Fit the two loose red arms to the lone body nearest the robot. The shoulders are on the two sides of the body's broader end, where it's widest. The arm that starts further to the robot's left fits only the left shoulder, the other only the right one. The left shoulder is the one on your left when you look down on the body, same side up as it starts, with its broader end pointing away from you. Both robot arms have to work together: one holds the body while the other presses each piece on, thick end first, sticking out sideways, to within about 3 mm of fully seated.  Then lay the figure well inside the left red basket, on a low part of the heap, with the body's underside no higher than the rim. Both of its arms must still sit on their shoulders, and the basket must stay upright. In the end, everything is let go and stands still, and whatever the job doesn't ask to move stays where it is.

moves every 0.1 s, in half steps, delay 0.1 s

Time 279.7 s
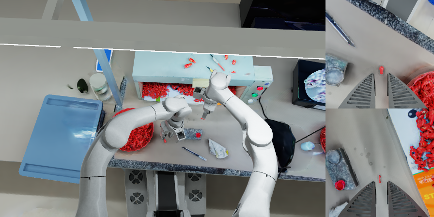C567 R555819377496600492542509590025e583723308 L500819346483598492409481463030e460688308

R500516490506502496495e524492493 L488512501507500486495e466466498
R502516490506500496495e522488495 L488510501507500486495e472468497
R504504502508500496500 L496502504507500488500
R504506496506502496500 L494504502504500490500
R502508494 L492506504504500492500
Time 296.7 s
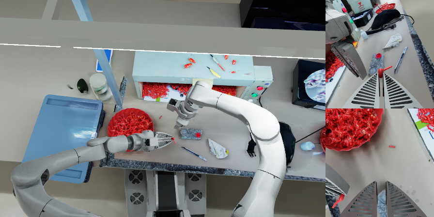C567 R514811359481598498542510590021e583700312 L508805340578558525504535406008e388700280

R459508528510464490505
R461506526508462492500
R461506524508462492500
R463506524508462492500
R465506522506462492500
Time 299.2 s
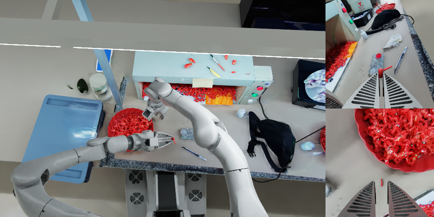C567 R492818376503600504422500563029e546710313 L508805340578558525504535406008e388700280

R502498504
R502498504
hold
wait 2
R500510500498500502495
R500520500498500502495
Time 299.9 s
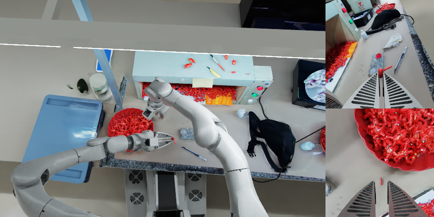C567 R493818377503600504422499563028e546710313 L508805340578558525504535406008e388700280

R498530494498498500492
R496530494498498500495
R496520494
R498518492
R500518494
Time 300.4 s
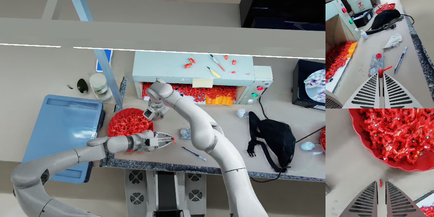C567 R493822378502600504423499563019e544716312 L508805340578558525504535406008e388700280

R500514494
R498512494498498500495
R498510496500498500495
R498512492
R500510496
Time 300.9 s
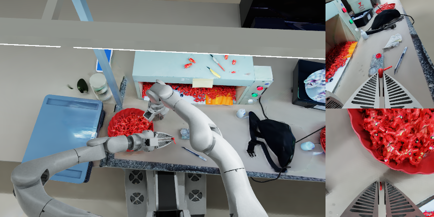C567 R492825377502600504422499563014e543718311 L508805340578558525504535406008e388700280

R502508502e488518491
R500510500e486522489
R502512494
R502508494
R500504496
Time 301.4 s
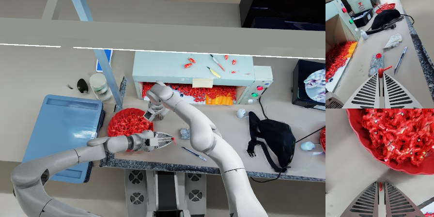C567 R493827378502600504422499563014e543720310 L508805340578558525504535406008e388700280

R500504494
R500504494
R500504494e490502498
R500504494e490502496
R500504494e488502495
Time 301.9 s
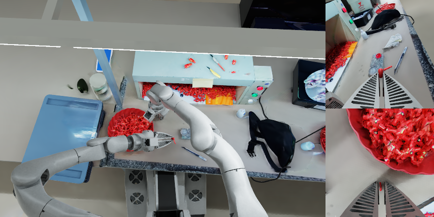C567 R493827378502600505422499563014e543720310 L508805340578558525504535406008e388700280

R500504496e488502495
R500502496e488502495
R500500500
R500500500
hold
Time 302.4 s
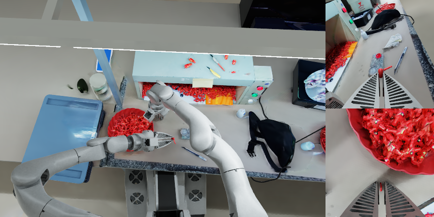C567 R493827377502600504422499563014e543721310 L508805339578558525504535406008e388700280

hold
hold
hold
R498504498500500500495
R498508498500500500495
R498506500500500502495
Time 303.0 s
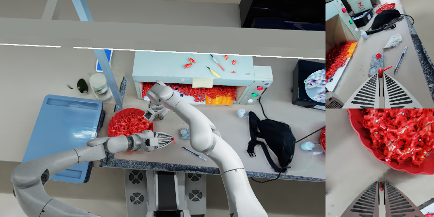C567 R493827377503600504422500563009e543721310 L508805339578558525504535406008e388700280

R496506502
R494500500
R494500500
R496500502e496506498
R494500502e490510496
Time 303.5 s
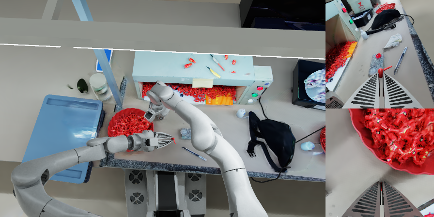C567 R493827377502600504422499563004e544720311 L508805339578558525504535406008e388700280

R504504498500502500496e500494502
hold
hold
hold
hold
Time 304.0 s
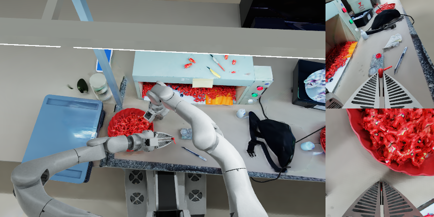C567 R492827377501600504422499563003e545720311 L508805339578558525504535406008e388700280

R502496502
R502490502
R502480502
R502472502
R504470498500510504497
R506470494502516506497
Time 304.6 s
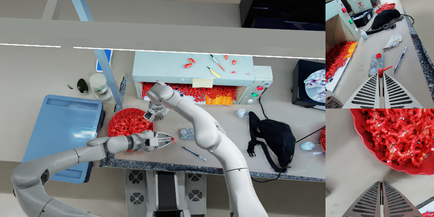C567 R493824376502600503423499564003e547716312 L508805339578558525504535406008e388700280

R510472494502522508497
R512472493502524510497
R514474493502526510497e550446508
R514472493502526510497e546450506
R514470495502524510497
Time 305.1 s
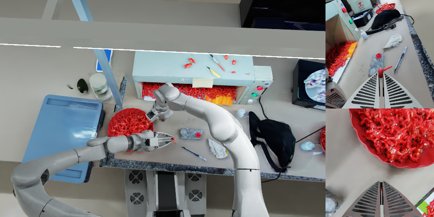C567 R496820371495600503437494578003e559705315 L508805339578558525504535406008e388700280

R512472491500524510497
R512474491500526510497
R512474491500526510497
R514474491500526510497
R514474491500526510497
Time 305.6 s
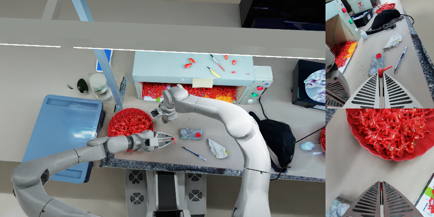C567 R499815367487599504456491590003e570699315 L508805339578558525504535406008e388700280

R514476491498524510497
R514476491498524510497
R512476491498526510497
R513474489498526510497e545506488
R515476489496524510497e547508486
